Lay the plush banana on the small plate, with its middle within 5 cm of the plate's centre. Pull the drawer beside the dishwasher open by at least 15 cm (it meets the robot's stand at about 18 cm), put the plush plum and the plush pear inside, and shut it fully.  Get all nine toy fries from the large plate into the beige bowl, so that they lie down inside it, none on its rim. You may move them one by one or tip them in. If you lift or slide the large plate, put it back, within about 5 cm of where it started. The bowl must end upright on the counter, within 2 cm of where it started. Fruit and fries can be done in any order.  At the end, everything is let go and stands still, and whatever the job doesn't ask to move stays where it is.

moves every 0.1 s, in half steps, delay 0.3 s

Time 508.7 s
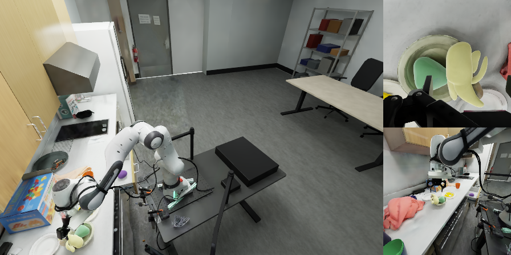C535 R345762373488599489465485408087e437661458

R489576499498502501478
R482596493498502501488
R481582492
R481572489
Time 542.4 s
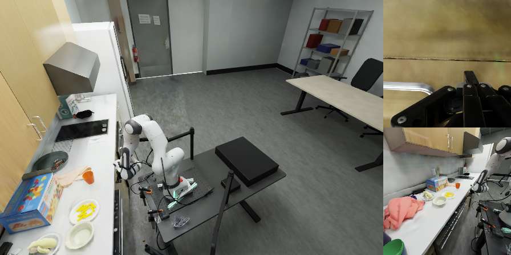C535 R339834512457590496527509404000e410683517

R490492497
R490492497
R490492497
R490492497
R490492497
R506484498501498494530
R520478500503498485530
R546464500504498469528
R570450502506498455519
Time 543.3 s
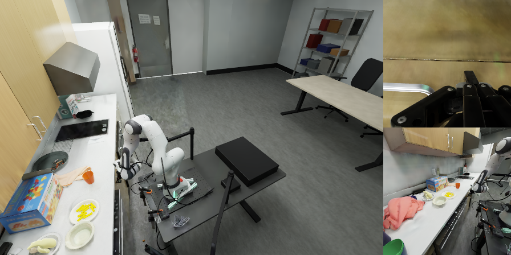C535 R339834512457590496527509404001e410683517

R593430506507502447510
R611414510509504443500
R609384494506510450500
R604360475504516456500
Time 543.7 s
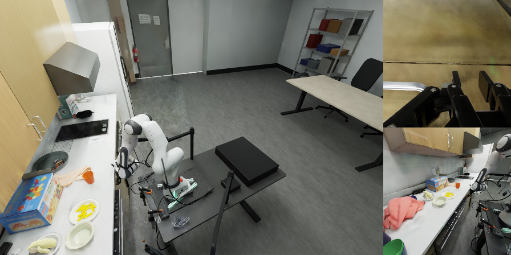C535 R341833511468595495530505405029e411679511

R588386477502514470500
R587380468502516476500
R587378463500518477500
R585368452497522477500
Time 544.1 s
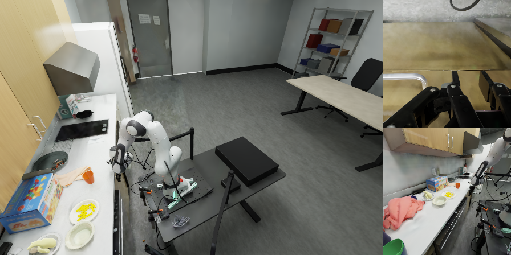C535 R347820509490599499529502404030e421666496

R579354442494524479500
R561370425482528483500
R546390412470530488500
R529426410459528493500
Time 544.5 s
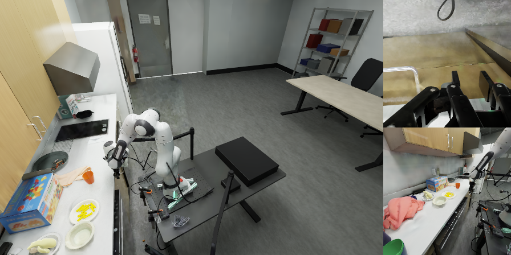C535 R351803503499600500522500402030e435658487

R516456412454526495500
R506478417450524498500
R500488422447522500500
R494494424448520502500
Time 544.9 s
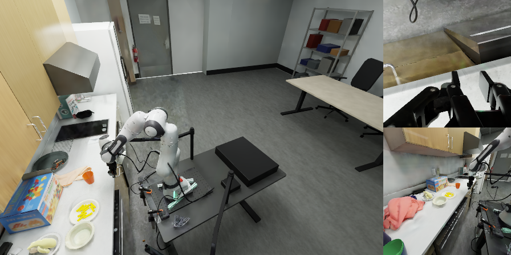C535 R351787489500599486507486401030e448655481

R488498423447520503500
R483502422447520503500
R478504423447520503500
R474506427446520506500
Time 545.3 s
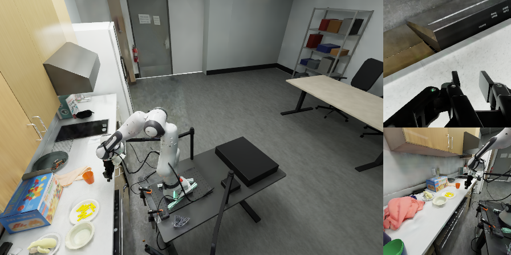C535 R347784476494593464495464407030e447655481

R474508434449518506500
R483508452461512505500
R488506461465510504500
R490504467471510505500
